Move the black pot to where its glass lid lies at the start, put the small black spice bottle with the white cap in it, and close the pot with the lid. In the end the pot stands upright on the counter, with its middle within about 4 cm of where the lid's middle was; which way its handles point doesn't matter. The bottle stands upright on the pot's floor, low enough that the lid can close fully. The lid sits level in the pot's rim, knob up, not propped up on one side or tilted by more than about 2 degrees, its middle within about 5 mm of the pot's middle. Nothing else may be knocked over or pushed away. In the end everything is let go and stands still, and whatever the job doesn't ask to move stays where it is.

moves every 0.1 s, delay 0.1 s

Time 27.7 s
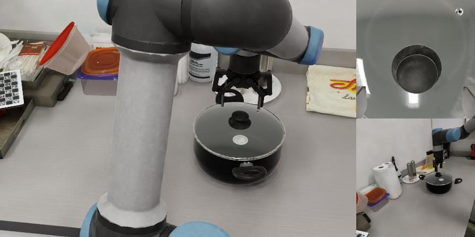C537 R539688510500600496599500487085

R501475500
R501488500
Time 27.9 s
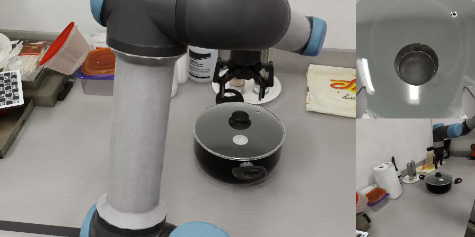C537 R539681510499600499599501487085

R501492500
R501496501
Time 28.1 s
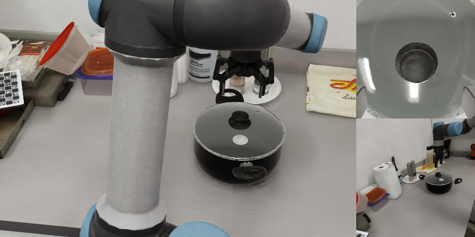C537 R539679510499600499599500487085

R501496500
R501497500
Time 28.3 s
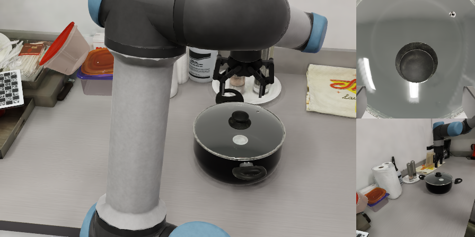C537 R539679510499600499599500487085

R501497500
hold
